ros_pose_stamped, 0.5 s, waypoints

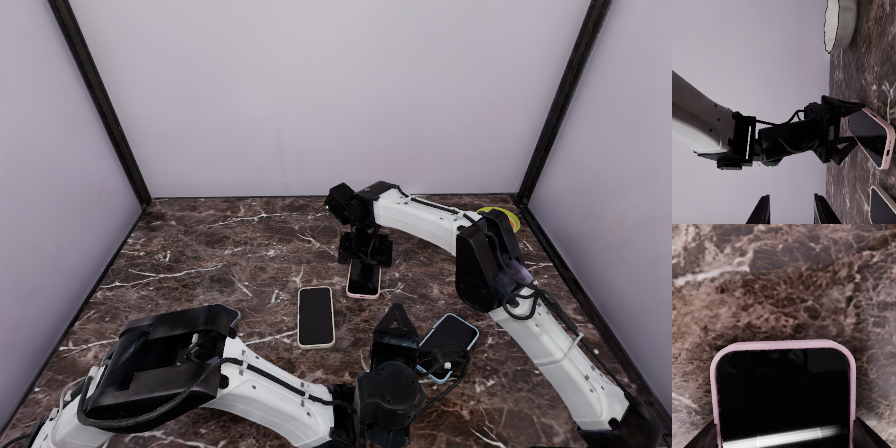R 449 -74 18, 31 -8 -95, -16 -99 3, 75. L 198 -103 151, 98 -19 0, 0 1 -100, 26. Camera -174 -5 666, 77 0 -64, -1 -100 -1
right_pose: {position: {x: 0.4486, y: -0.0740, z: 0.0180}, orientation: {x: 0.984, y: -0.078, z: 0.159, w: 0.026}}
right_gripper: {position: 0.0747}
left_pose: {position: {x: 0.1978, y: -0.1031, z: 0.1514}, orientation: {x: -0.447, y: 0.550, z: -0.542, w: 0.451}}
left_gripper: {position: 0.0256}

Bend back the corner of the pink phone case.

right_pose: {position: {x: 0.4348, y: -0.0843, z: 0.0638}, orientation: {x: 0.983, y: -0.088, z: 0.157, w: 0.026}}
right_gripper: {position: 0.0554}
left_pose: {position: {x: 0.2008, y: -0.1077, z: 0.1513}, orientation: {x: -0.447, y: 0.550, z: -0.542, w: 0.452}}
left_gripper: {position: 0.0251}
